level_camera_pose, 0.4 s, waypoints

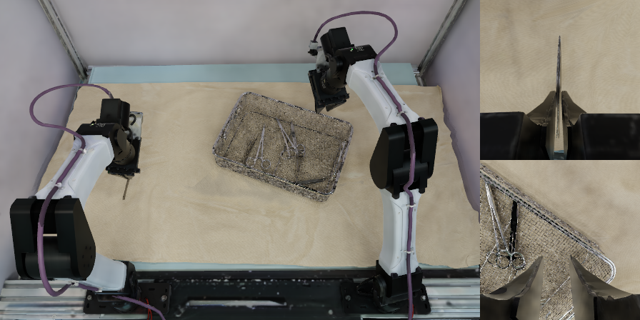R 220 809 658, -10 91 41, 97 0 24, 26. L -297 840 468, -10 93 35, 99 12 -4, 4. Camera 934, -1 86 52, 100 1 0
R555702414490591541597500524026 L426710367490593535599512496004

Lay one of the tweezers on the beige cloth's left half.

R539707414491593536597500526027 L413722361492594533600508500000
